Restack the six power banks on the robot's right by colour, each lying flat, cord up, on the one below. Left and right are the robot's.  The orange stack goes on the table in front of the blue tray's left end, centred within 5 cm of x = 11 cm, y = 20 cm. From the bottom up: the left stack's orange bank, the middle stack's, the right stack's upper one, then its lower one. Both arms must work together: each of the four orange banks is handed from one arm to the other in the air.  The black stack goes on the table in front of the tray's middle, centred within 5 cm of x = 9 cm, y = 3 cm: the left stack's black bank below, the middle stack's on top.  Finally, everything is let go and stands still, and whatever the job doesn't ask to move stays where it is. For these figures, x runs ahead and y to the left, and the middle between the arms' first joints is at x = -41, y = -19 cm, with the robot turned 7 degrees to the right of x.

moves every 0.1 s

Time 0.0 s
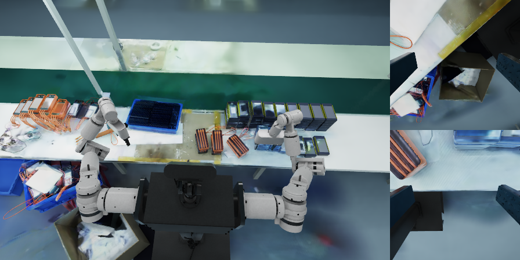C560 R607802389500600502600500495094e634764343 L395784395500600492572494431094e360747364

R493503503e496501502
R474511510502500501500e485504505 L500498501
R450519521504499501500e471507510 L500498501
R428524528506498501500e457507514
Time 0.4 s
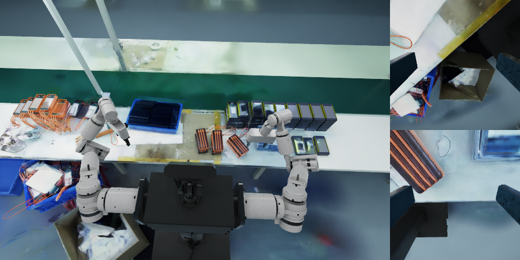C560 R593808397499600507600501494094e625765346 L395784395500600492572494431094e360747364

R410525530509497500500e447505514
R398523529513495500500e441502513
R391516526516493500500e439499511
R391508521518491500500e439495508
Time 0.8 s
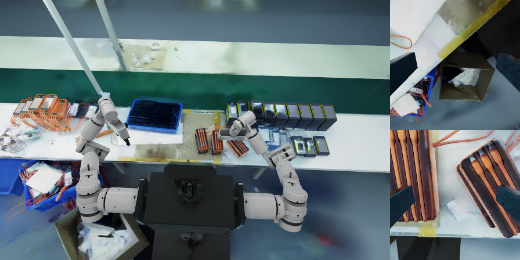C560 R551816411499596527600500501094e602766353 L395784395500600492572494431094e360747364

R396499515519490501500e444492504
R409493508518490502500e453491501
R429491502514491502500e465492500
R457493499508494502500e480495499
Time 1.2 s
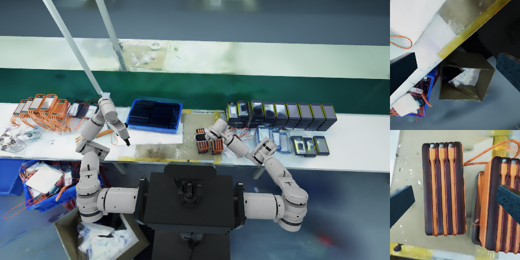C560 R517814417493587548599500514094e584762354 L395784395500600492572494431094e360747364

R483497498503497501500e493498499
R497501498
R500501497
R500501497
R499501498
R499501498
R500501498
R499506499
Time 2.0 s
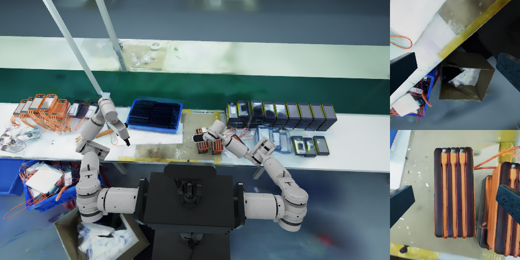C560 R514813417492586550599501515094e582762354 L395784395500600492572494431094e360747364

R499512499
R499515499
R498514499
R499514499
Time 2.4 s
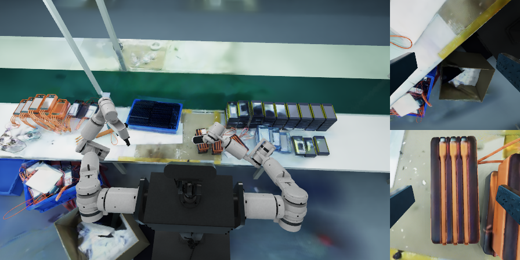C560 R514818417492586550599500515094e583764353 L395784395500600492572494431094e360747364

R500514500
R500514500
R500512499
R500512499
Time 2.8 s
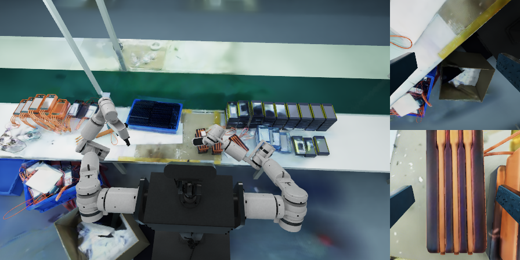C560 R514824417492586550599501515094e583766351 L395784395500600492572494431094e360747364

R500513500
R500511500
R500508499
R500504500500499499460
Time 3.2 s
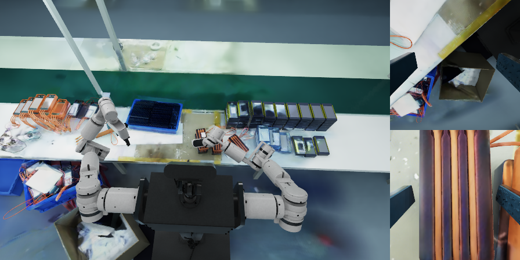C560 R514829417492586550599500515089e583768350 L395784395500600492572494431094e360747364

R500502500500499499460
R500500500500500500460
R500500500500500500460
R500500500500500500460
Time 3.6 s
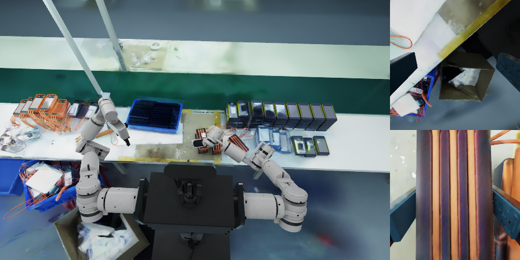C560 R515829417492586550599500515067e583768350 L395784395500600492572494431094e360747364

R500500500500500500460
R500500500500500500460
R500487500
R500474500
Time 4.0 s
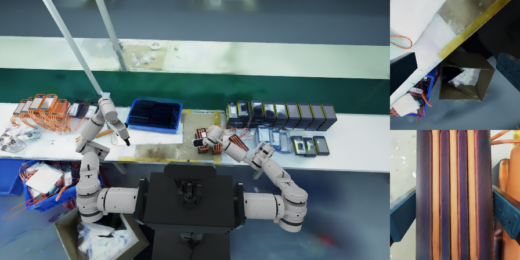C560 R515826416493587549599499515067e583767351 L395784395500600492572494431094e360747364

R499469501
R499469500
R499482500
R499494501
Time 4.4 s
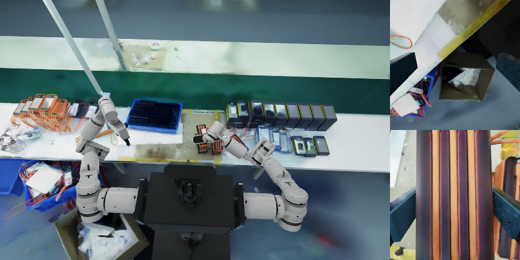C560 R515816416493587550599500515067e582763354 L395784395500600492572494431094e360747364

Re502496503
hold
hold
hold
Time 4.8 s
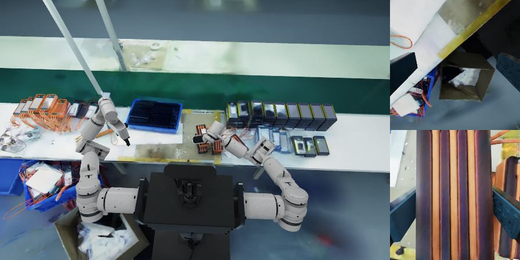C560 R514816416493587549599500515067e582762354 L395784395500600492572494431094e360747364

hold
hold
L502501501500501499500e501500500
L508503502499504498500e503500502
L517505503498509496500e507500504
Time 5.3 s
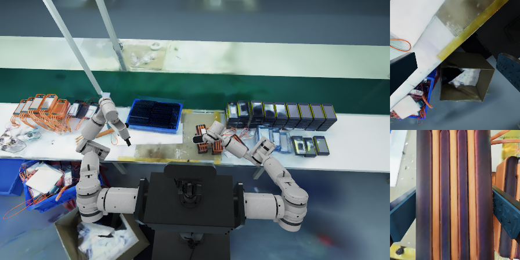C560 R514816416493587549599500516067e582762354 L396785395501600491570493429094e360747364

L526507505498513494500e510500506
L534509506498516493500e513500508
L540510506497518491500e516500509
L546511506497520489500e519500510
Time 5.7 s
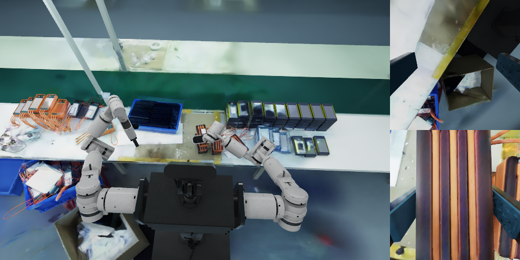C560 R514816416492587549599500516067e582762354 L410789397509599486550483415094e366747367

L550511506499522488500e521499510
L552511505499523488500e522499510
L554511505500524488500e524497511
L556511505501524487500e525497510
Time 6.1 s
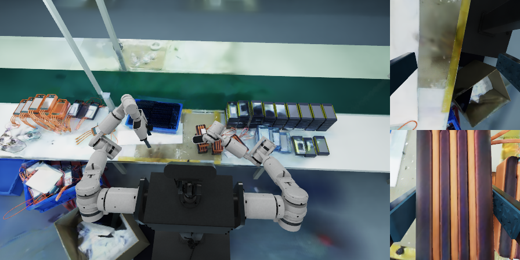C560 R514816416492587549599500516067e582762354 L435794399522595477508475404094e376746371

L555511504502523487500e525497509
L554510503503522487500e525497508
L551509503504521487500e525496507
L548509503504519488500e525496507
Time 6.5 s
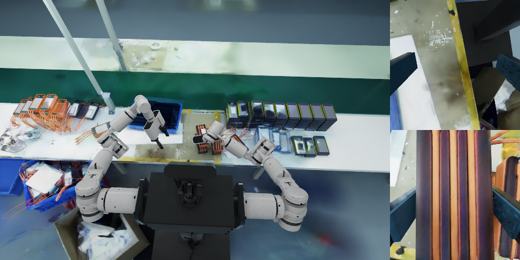C560 R514816416492587549599500516067e582762354 L457799399532590472472481406094e387745374

L544509503505517490500e524495506
L540508503505515491500e522495505
L535507503505514492500e520495504
L530506502505512493500e516496503
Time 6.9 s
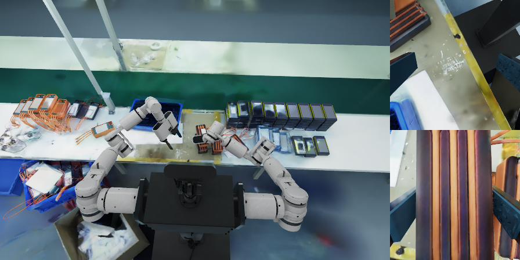C560 R514816416492587549599500516067e582762354 L473802400538588470449493414094e396743376

L523504502504509494500e512497502
L516503502503506496500e509498501
L510502501502503498500e505499501
L504501500e502500500
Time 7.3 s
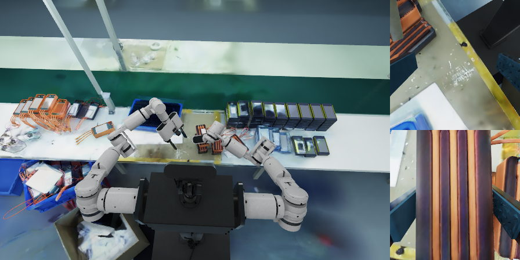C560 R514816416492587549599500516067e583762354 L479803400540587471442499418094e400742376

hold
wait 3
R495500498499497500490e501499501
R482500491499487500490e501495504
R467498483500476500490e503490507
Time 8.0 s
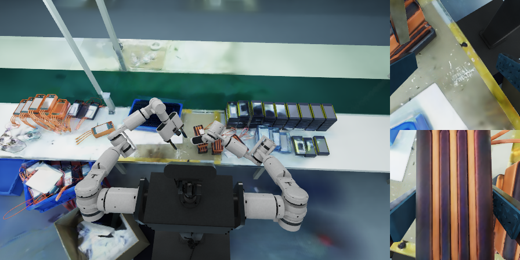C560 R509816414486587548596499529067e583760355 L479803400540587471442499418094e400742376

R459497475500469500490e503485509
R457496470500467500490e502482510
R460496467500468500490e501482510
R467495469500471501490e502483509
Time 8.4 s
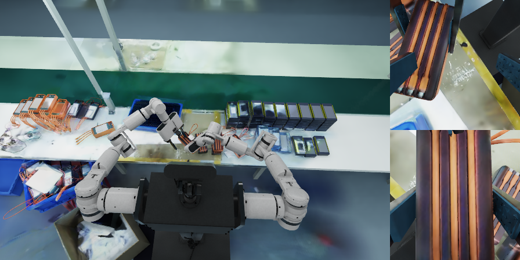C560 R493815404468587538575499566067e585754359 L479803400540587471442499418094e400742376

R476496475500477501490e502486507
R487497485501487501490e501491504
R495498495500496501490e501496502
hold
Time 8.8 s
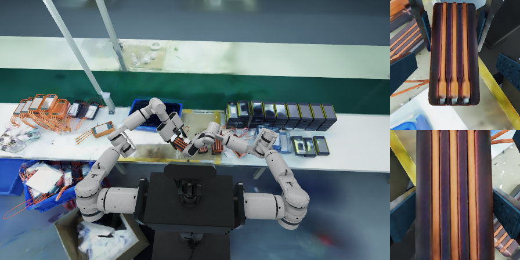C560 R486814396459586529558500581067e585750361 L479803400540587471442499418094e400742376

hold
hold
hold
R501486497501500499490
R502471495
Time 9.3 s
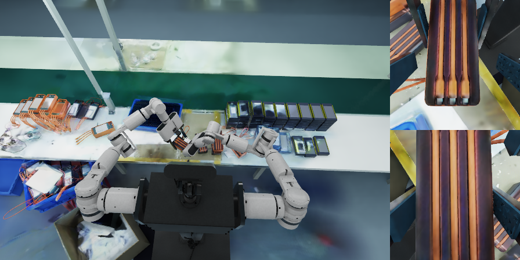C560 R486810396460587530558499581067e585749362 L479803400540587471442499418094e400742376

R501472496
R501479497
R501489498
R500497500
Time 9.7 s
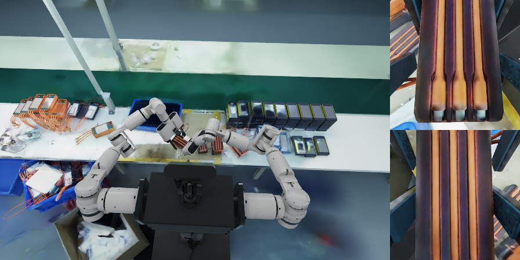C560 R486803395460586530558498581067e585744363 L479803400540587471442499418094e400742376

hold
hold
L500500500500500500460
L500500500500500500460
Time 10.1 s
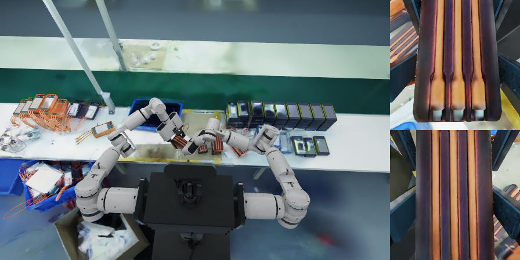C560 R486803395460587530558498581067e585744363 L479803400540587471442499418077e400742376

L500499500500500500460
L500499500500500500460e503505498
L500500500500500500460e503505498
L501500500500500500460
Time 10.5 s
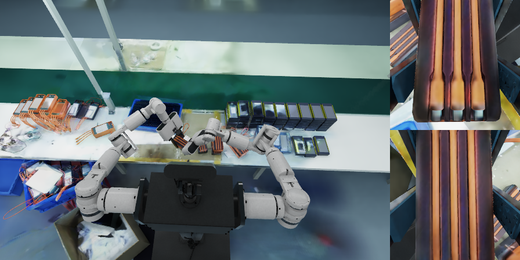C560 R486803395460586531558498581067e585744363 L479803400540587471442499418068e400743376

L500500500500500500460
R501500500500499501527
R501500500499499501527
R504489497499500500523
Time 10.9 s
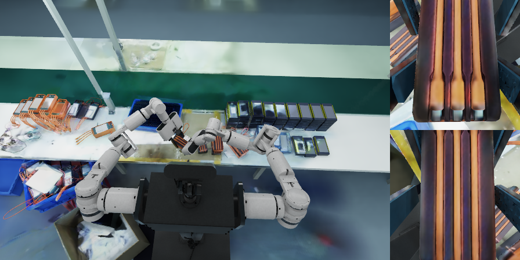C560 R486802394459586530557499582085e586744363 L479803400540587471442499418068e400743376

R509478494500500500509
R510474494
R511475495
R506485498
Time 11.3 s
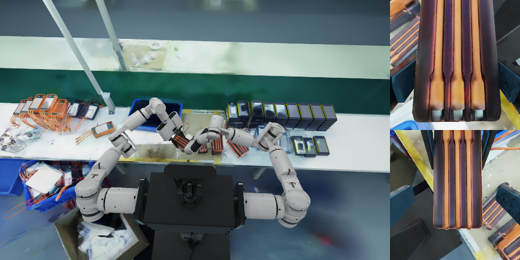C560 R489792391459586530558499582094e588739365 L479803400540587471442499418068e400743376

R502496500
hold
hold
L494503502500499499490e495504499
L479511507498495497490e482513494
